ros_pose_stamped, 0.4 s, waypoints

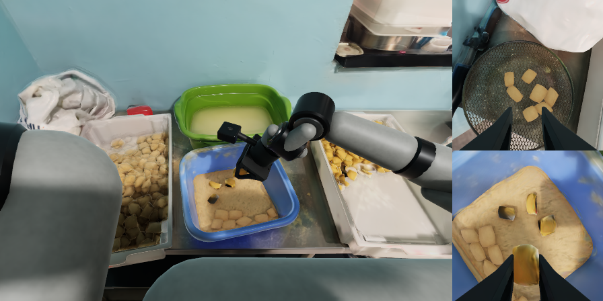R 419 20 146, 19 44 -88, 93 -38 1, 22. L 341 598 164, 51 24 -83, 43 -90 0, 27. Base. Camera 62 59 585, 70 0 -71, 0 -100 1
right_pose: {position: {x: 0.4189, y: 0.0202, z: 0.1458}, orientation: {x: -0.804, y: -0.541, z: -0.208, w: 0.137}}
right_gripper: {position: 0.0222}
left_pose: {position: {x: 0.3413, y: 0.5981, z: 0.1641}, orientation: {x: -0.933, y: -0.208, z: -0.287, w: 0.065}}
left_gripper: {position: 0.0271}
base: {forward: 0.0000, left: 0.0000, turn_left: 0.000}

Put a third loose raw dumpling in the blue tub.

right_pose: {position: {x: 0.4175, y: 0.0337, z: 0.0763}, orientation: {x: -0.795, y: -0.551, z: -0.210, w: 0.141}}
right_gripper: {position: 0.0213}
left_pose: {position: {x: 0.3414, y: 0.5981, z: 0.1640}, orientation: {x: -0.933, y: -0.208, z: -0.287, w: 0.065}}
left_gripper: {position: 0.0293}
